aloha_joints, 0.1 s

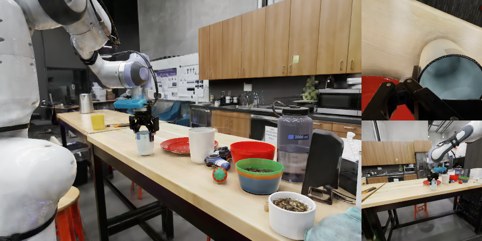R joints 7 0 7 -121 1 122 15, 530 132 64, 0 1 -100, 2 100 1, 73. Camera -184 -474 282, 85 51 -15, 51 -86 -4
[0.125, -0.002, 0.119, -2.106, 0.009, 2.126, 0.259, 0.83]

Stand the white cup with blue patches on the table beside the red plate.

[0.125, -0.006, 0.119, -2.111, 0.006, 2.123, 0.258, 0.37]
